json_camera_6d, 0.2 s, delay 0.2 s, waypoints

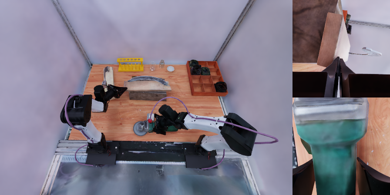R 74 205 832, -63 38 68, 7 -84 54, 63. L -155 -67 892, 59 -58 56, 11 -64 -76, 0. Camera 857, -2 -51 -86
{"right": {"position": [0.074, 0.205, 0.832], "rotation": [-0.773, -0.386, -0.503, 0.070, -0.841, 0.537], "gripper": 0.063}, "left": {"position": [-0.155, -0.067, 0.892], "rotation": [-0.799, -0.513, 0.313, 0.110, -0.637, -0.763], "gripper": 0.000}}

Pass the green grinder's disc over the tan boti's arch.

{"right": {"position": [0.057, 0.186, 0.815], "rotation": [-0.734, -0.387, -0.558, 0.057, -0.854, 0.518], "gripper": 0.021}, "left": {"position": [-0.156, -0.046, 0.911], "rotation": [-0.804, -0.478, 0.353, 0.128, -0.720, -0.683], "gripper": 0.000}}
